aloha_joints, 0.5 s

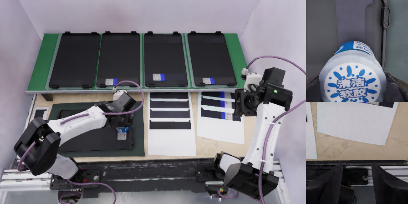R joints -26 61 74 -79 -11 -23, 179 -370 224, 43 -1 -90, -2 -100 0, 41. L joints -46 84 51 -34 -19 -40, 233 112 58, 48 -3 -88, -4 -100 2, 67. Camera -180 19 963, 49 -6 -87, -6 -100 3
[-0.804, 1.473, 0.887, -0.589, -0.336, -0.703, 0.74, -0.459, 1.064, 1.286, -1.375, -0.190, -0.393, 0.45]

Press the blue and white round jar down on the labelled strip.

[-0.814, 1.442, 0.870, -0.582, -0.369, -0.712, 0.62, -0.459, 1.064, 1.286, -1.375, -0.190, -0.393, 0.45]
